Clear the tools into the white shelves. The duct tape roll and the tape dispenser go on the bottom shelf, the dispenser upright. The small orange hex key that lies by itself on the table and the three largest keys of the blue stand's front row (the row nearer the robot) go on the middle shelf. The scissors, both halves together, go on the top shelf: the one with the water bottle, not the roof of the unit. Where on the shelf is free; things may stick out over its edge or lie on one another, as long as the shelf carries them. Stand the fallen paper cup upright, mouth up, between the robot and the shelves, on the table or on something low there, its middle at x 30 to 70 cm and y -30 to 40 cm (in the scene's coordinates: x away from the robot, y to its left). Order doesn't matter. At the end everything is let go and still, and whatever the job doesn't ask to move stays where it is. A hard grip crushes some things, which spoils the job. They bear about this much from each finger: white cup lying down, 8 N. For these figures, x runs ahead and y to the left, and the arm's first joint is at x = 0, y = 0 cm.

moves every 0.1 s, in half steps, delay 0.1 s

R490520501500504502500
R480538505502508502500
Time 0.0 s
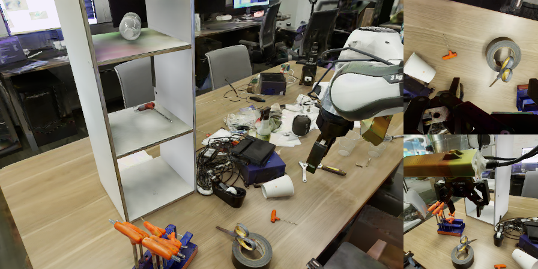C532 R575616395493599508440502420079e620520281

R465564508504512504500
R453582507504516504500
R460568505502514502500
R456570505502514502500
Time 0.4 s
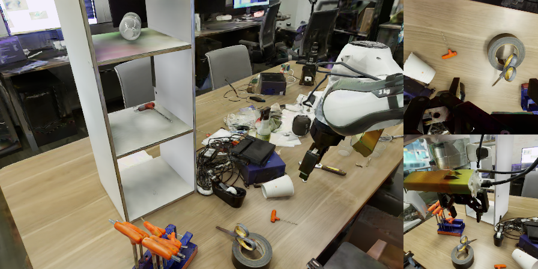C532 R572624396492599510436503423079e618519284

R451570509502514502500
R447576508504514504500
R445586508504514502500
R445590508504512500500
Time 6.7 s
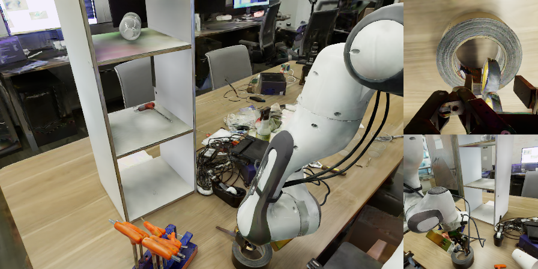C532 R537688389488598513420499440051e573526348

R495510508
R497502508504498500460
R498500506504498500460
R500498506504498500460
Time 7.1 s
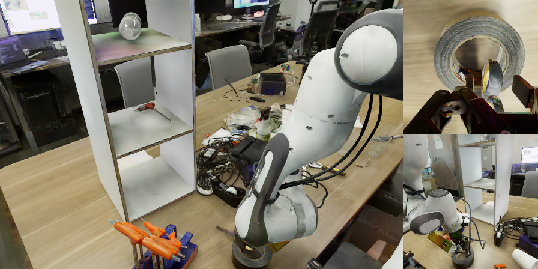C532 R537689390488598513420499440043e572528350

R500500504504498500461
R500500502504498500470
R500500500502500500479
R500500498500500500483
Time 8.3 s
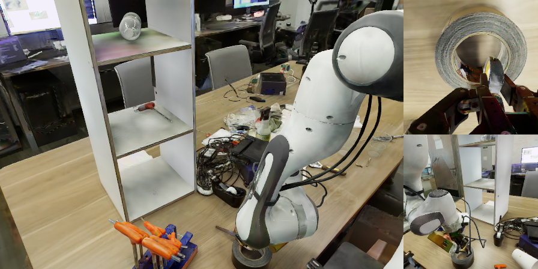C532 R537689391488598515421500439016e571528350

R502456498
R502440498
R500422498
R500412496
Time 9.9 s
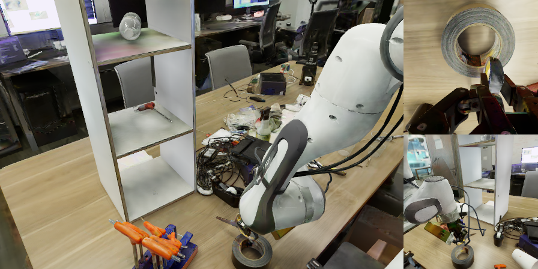C532 R537676390488598515421500439016e576519336

R498504500
R498504500
R496504502
R496504500
R496504502
R496504502
R498504502
R498504502
R498504502
R498504502
R500504502
R500502504
R498502504
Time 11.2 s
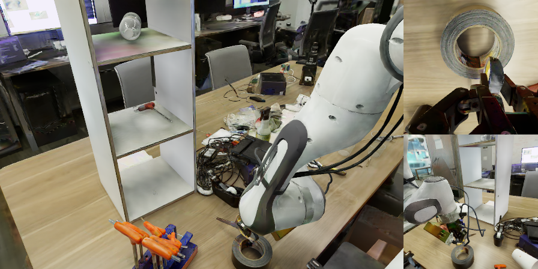C532 R537676390488598515421500439016e576519336

R498500506
R500500504
hold
hold
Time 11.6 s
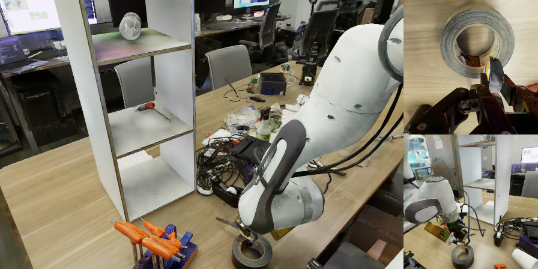C532 R537676390488598515421500439016e576519335

hold
R494476504
R485454507
R473422510502498498490
R463394508
R456360505
R454340503502502498490
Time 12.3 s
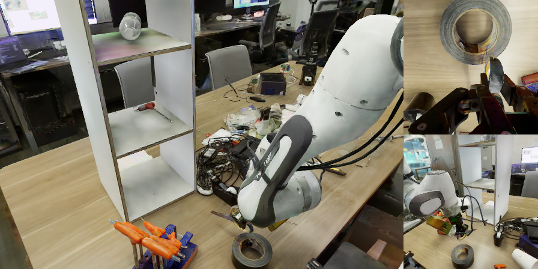C532 R531667394488598516423501437016e579516327

R456328503
R458326503504504496490
R460328503504504496490
R460334503504504496490
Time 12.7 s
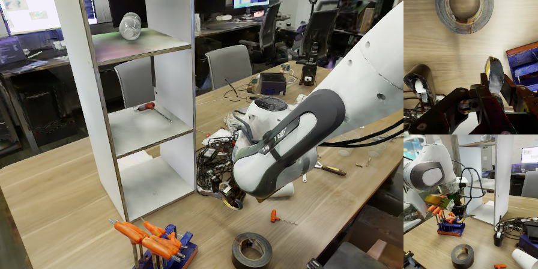C532 R523647396487598517423501436016e587512314

R460338503506502496490
R462340503508502495490
R464342506510502495490
R464342506512500495490
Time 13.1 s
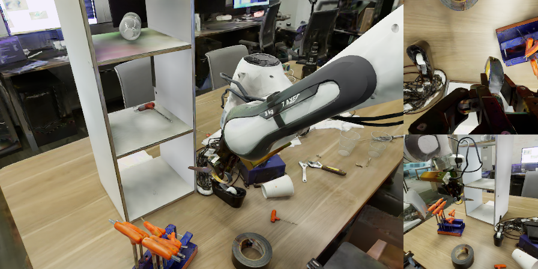C532 R513621398486597520425503434016e594512302

R465342508516500495490
R467342508520500495490
R469342508522500496490
R469342508524500496490
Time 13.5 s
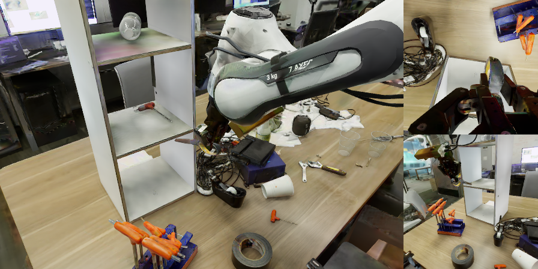C532 R506600399484595527427507432016e596512297

R469344508524498498490
R469344510524498498490
R471344512524500498490
R471344514524500498490
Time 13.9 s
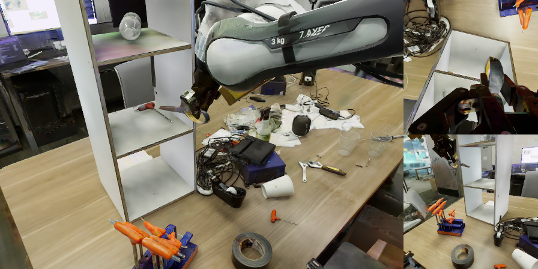C532 R498577400481591537431514429016e598513294

R469348518524500498490
R466352522524502498490
R458372535520502497490
R446390550516504497490
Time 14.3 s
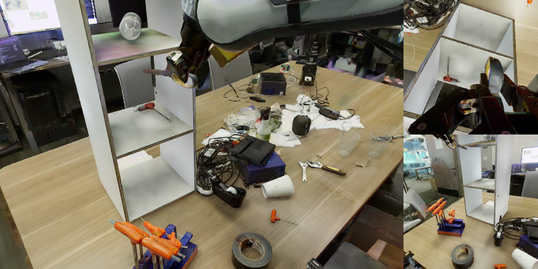C532 R491555401477585547434522428016e597513294

R437426568512506497490
R434452582508508497490
R438472584504510496490
R440486588502510496490
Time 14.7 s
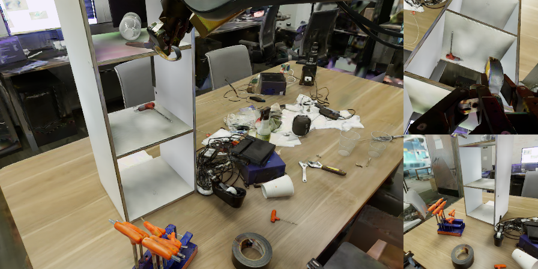C532 R481543407475582552436526428016e592512300

R440490590502510496490
R440494592502512496490
R455494575500512496490
R453494575500512496490
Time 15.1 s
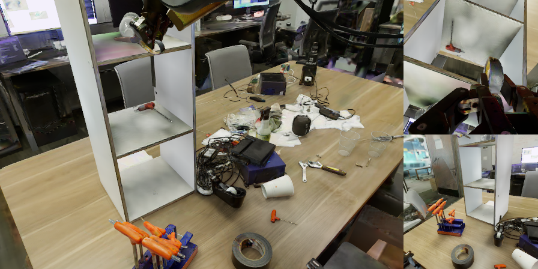C532 R471543417475582552436527428016e583513312

R451494579500512498490
R444492584502512498490
R455494571502512498490
R451498575502510498490
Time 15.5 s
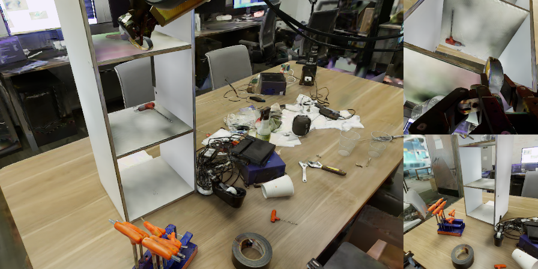C532 R463543426475582552436527428016e575515323

R447500575502510498490
R443498578502510498490
R440504580502512498490
R438510582502512498490
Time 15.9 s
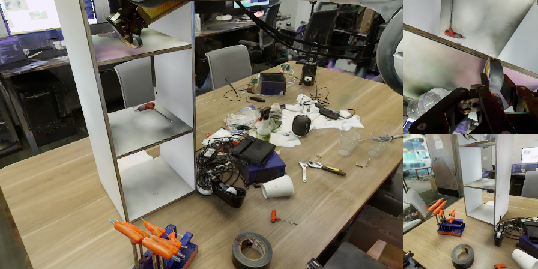C532 R454544435475582552437527427016e566522334

R449516573502512498490
R462520564502512498490
R481518547502512498490
R496516532504512496490
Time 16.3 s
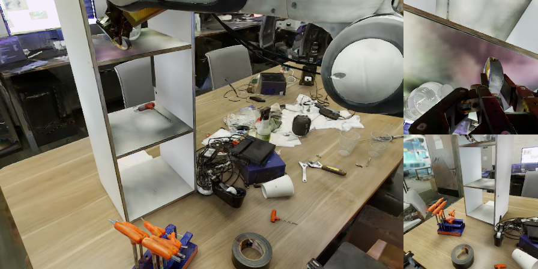C532 R446548443475583550436525427016e557529342

R507506520504512496490
R513500515504512496490
R515500513504512496531
R517500513504512496531
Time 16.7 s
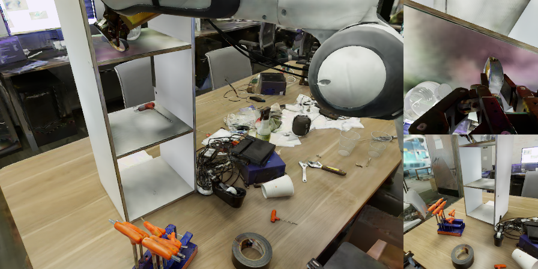C532 R444548444474582551436525427016e555531344

R517500513504512496531
R517500513504512494523
R513502511504510496514
R508502507502506496506
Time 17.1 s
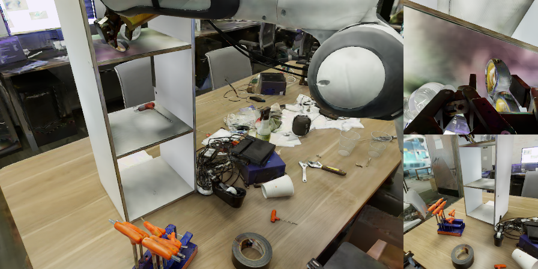C532 R446548445477582552434526429044e555531344

R504502502
hold
hold
hold
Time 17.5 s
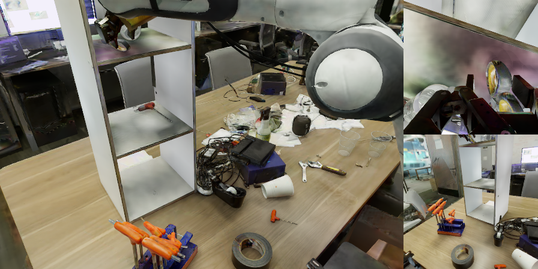C532 R447549445479582553433528431047e555532343

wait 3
R505490492
R509482483
R516472473
R523464461
R529458454
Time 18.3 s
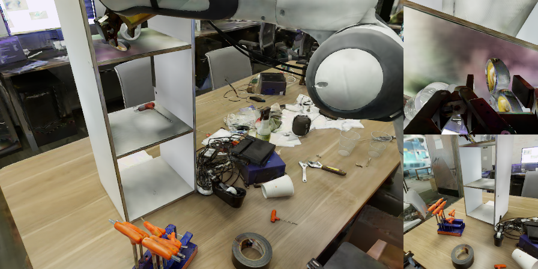C532 R447546444479581554433528431047e555531343

R534458448
R534464446
R532472446
R525486456
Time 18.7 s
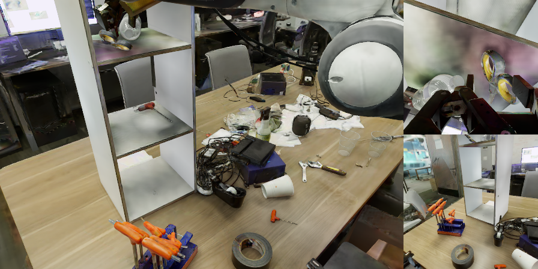C532 R450539440479581555433529432047e557528340

R518498465
R514508473
R510512477494498502500
R509512479494498502500
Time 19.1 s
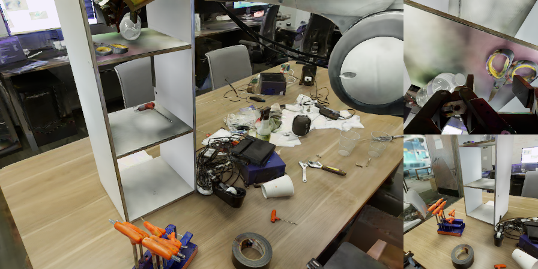C532 R451537438480581556433530432047e559527338

R509508479
R509506483
R507508486
R503512492
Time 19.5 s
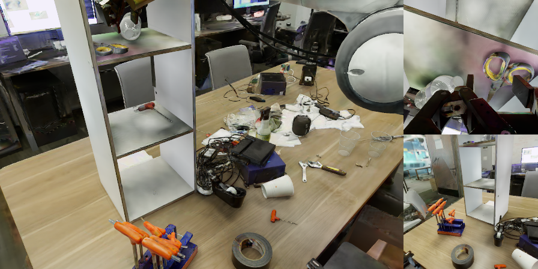C532 R452537436479582554433528431047e560525337

R496512498
R494510504
R494506506
R496500506
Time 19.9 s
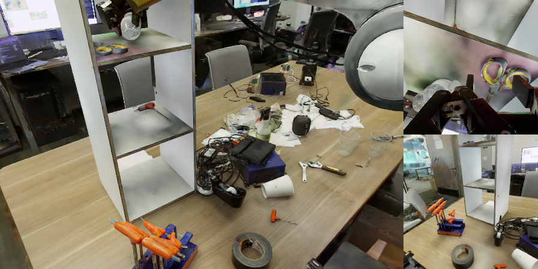C532 R453539435479582553434528431047e562524336

R496496504
R496496502
R496496502
R496496502
R498496502
R498496504
R498498502
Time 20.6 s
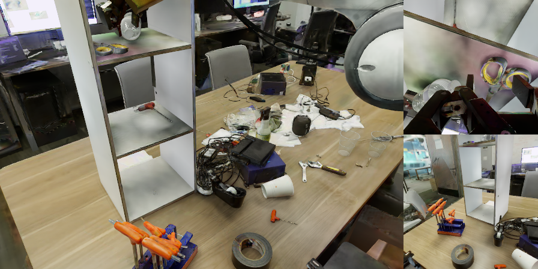C532 R453539435478582553434528431047e562524336

hold
R498502502
R498502502
R498502502
R501510490500502494500
R503516478501502490500
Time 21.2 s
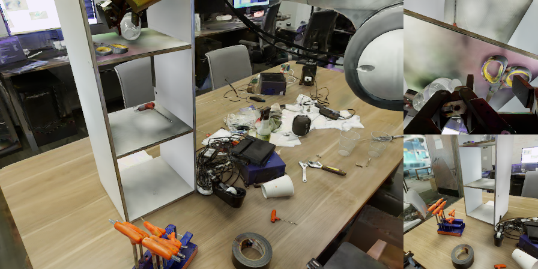C532 R452538436478582553433528431047e561524336

R507532458501504484500
R512546445502506476500
R518562435504508472500
R523570431504510470500
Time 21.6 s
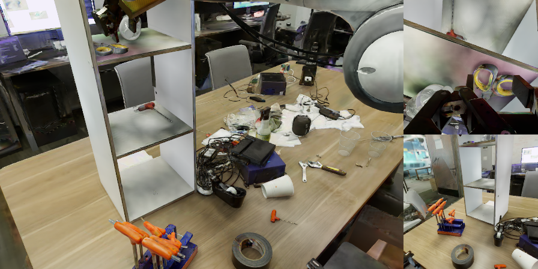C532 R451543431483584552435530430047e560524335

R529568434504510472500
R537568434506510472500
R541566435506508472500
R545568433506508472500
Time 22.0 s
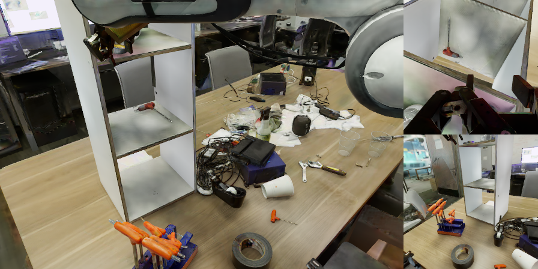C532 R450554421494585552437537432047e559524332

R542546449505508478500
R544546449507508480500
R544550447507508480500
R546560441507508478500
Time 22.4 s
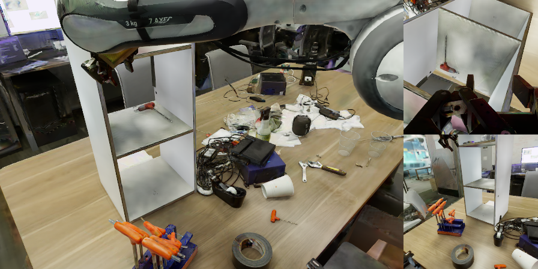C532 R452563414503586552439543433047e559523330

R541544451507506482500
R542546449507506482500
R544548447507506480500
R544556441507506478500
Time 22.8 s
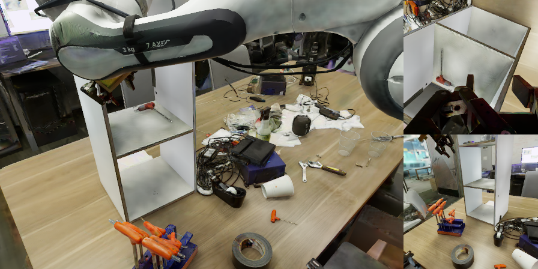C532 R453573406511585551441547435047e558523328

R539542455507506482500
R537544452507506482500
R539546451507506480500
R540556445507506478500
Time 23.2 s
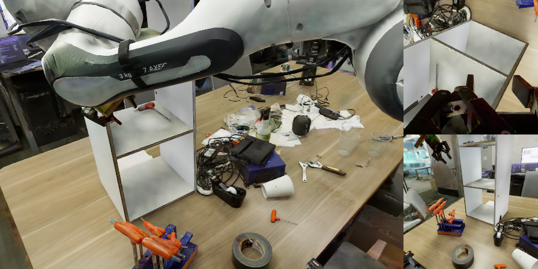C532 R455581399518584551443551436047e558523326

R533542458507504482500
R529548456507504482500
R529552456507504482500
R529562450507506480500
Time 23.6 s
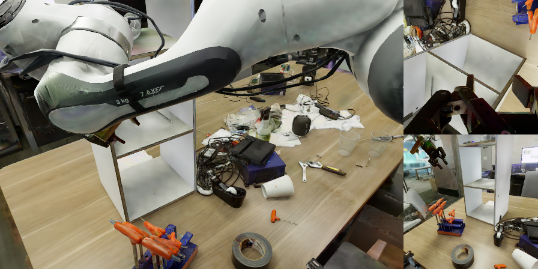C532 R458589391525583550446555437047e557523325

R525548462509504485500
R525550462509504485500
R527552460509502483500
R529560452507504482500
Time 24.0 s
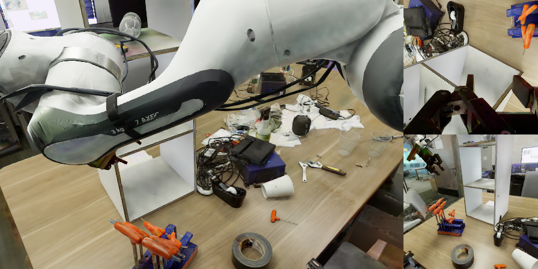C532 R460599383533580550449559438047e554524324

R525544464507502484500
R525548462509502487500
R525550460509502487500
R529560452509502485500
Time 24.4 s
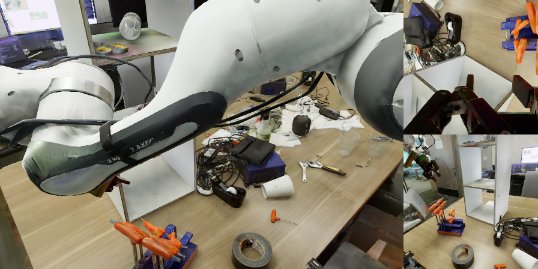C532 R461607376537579549451562438047e552525323

R527544464509500487500
R525548462509500487500
R527550460509500487500
R529558454509500487500
